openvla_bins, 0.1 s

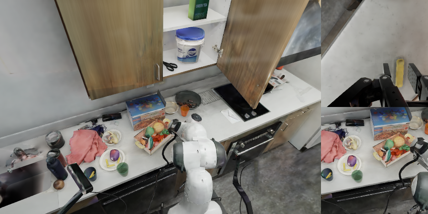R 140 270 1429, -24 60 76, -87 -49 12, 29. Camera 1251, 0 -71 -70

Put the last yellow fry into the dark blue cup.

128 128 128 128 128 128 85
